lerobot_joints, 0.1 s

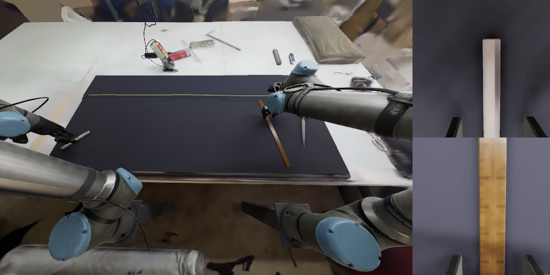R joints -74 -110 -110 -51 91 7, 555 -374 47, -1 -1 -100, 16 -99 1, 55. L joints -31 -108 -114 -50 89 -77, 387 775 49, 0 0 -100, 69 72 0, 56. Camera 122 1 650, 43 2 -91, 2 -100 -1
{"right_j1.pos": -73.6, "right_j2.pos": -110.3, "right_j3.pos": -109.9, "right_j4.pos": -51.3, "right_j5.pos": 90.8, "right_j6.pos": 7.2, "right_grip.pos": 63, "left_j1.pos": -31.2, "left_j2.pos": -107.8, "left_j3.pos": -113.6, "left_j4.pos": -49.7, "left_j5.pos": 88.7, "left_j6.pos": -77.5, "left_grip.pos": 63}

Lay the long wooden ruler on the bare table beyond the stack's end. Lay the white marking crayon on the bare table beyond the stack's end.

{"right_j1.pos": -73.6, "right_j2.pos": -111.1, "right_j3.pos": -110.4, "right_j4.pos": -50.1, "right_j5.pos": 90.8, "right_j6.pos": 7.3, "right_grip.pos": 62, "left_j1.pos": -31.3, "left_j2.pos": -108.6, "left_j3.pos": -114.0, "left_j4.pos": -48.6, "left_j5.pos": 88.6, "left_j6.pos": -77.6, "left_grip.pos": 63}
